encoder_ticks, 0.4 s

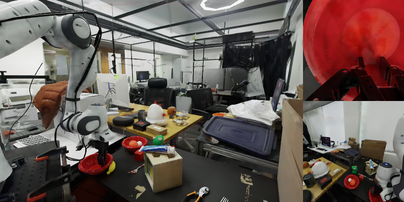R joints 26 54 0 -134 1 189 49, 384 183 22, 1 0 -100, 44 90 1, 30. Camera 205 -571 519, 55 82 -19, 83 -56 -2
2346,2661,2043,524,2064,4197,2606,30

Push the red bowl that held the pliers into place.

2315,2665,2034,562,2043,4154,2575,31
